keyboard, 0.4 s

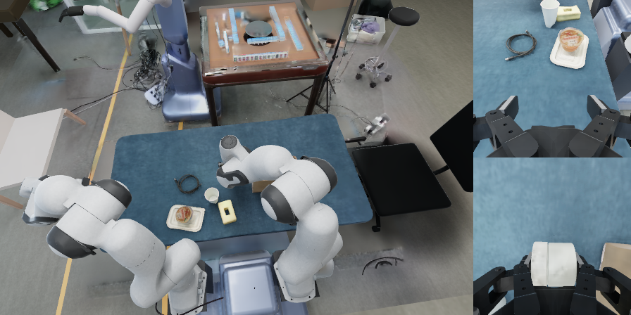R -53 1119 590, 0 99 16, 99 -2 15, 44. L -596 1037 387, 70 71 9, 13 0 -99, 85. Camera 1233, -2 86 50, 100 3 0

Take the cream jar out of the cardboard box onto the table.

R> f18 w1 x10
